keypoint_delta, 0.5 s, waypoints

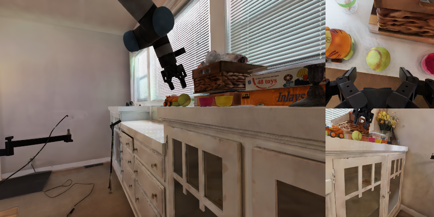R 74 -78 747, 35 91 23, 55 0 -84, 80. Camera 14, 0 3 100, 100 3 0

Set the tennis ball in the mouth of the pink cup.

R530558519497501504502500497
